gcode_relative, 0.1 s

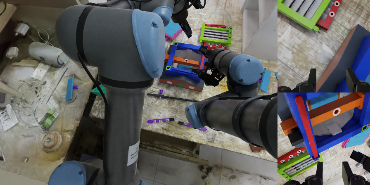R 585 -85 210, 65 26 -72, 15 88 45, 25. L 741 8 150, 6 -38 -92, -86 -49 14, 40. Camera 91 7 885, 36 21 -91, 23 -96 -13

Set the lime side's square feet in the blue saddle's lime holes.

T1 G91 G1 X-0.9 Y1.0 Z2.1 A1.4 B0.5 C0.0 S31.1
T2 G91 G1 X4.9 Y-1.3 Z-2.6 A0.4 B0.1 C1.3 S39.8
